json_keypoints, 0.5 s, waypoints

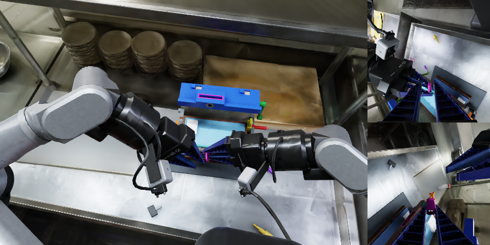R 367 44 244, -7 88 -47, 31 47 82, 17. L 315 64 298, -8 -70 -71, -31 69 -65, 24. Camera 95 54 851, 50 10 -86, 19 -98 0
{"right": {"points": [375.6, -61.0, 301.2, 360.9, 35.5, 229.0, 372.6, 53.1, 259.7]}, "left": {"points": [325.2, 148.6, 382.6, 308.5, 79.6, 283.4, 322.0, 49.2, 311.9]}}

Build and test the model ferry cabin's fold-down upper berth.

{"right": {"points": [375.6, -61.0, 301.2, 363.6, 39.7, 236.2, 369.9, 49.1, 252.7]}, "left": {"points": [363.8, 105.7, 386.7, 342.9, 73.9, 270.7, 354.7, 34.2, 288.2]}}
